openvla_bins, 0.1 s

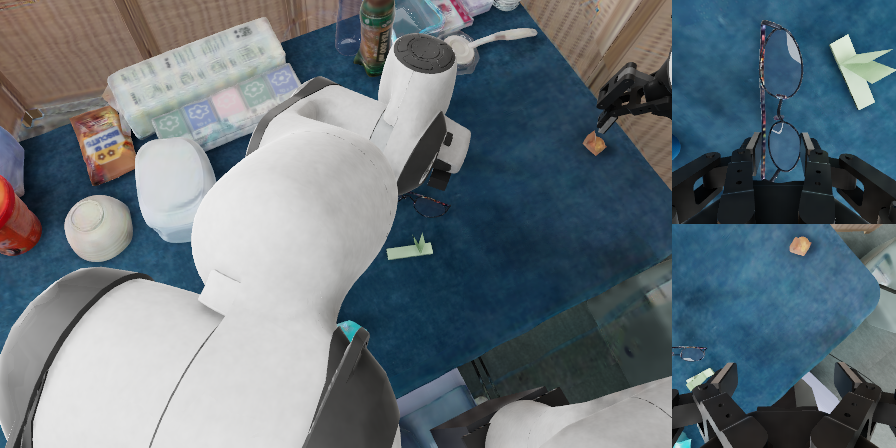R 382 -111 653, 0 38 92, 94 32 -13, 85. L 92 -57 872, -2 40 92, -35 85 -38, 34. Camera 836, 0 -38 -92

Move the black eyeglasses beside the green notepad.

128 128 128 128 128 128 255 128 129 130 128 128 129 1
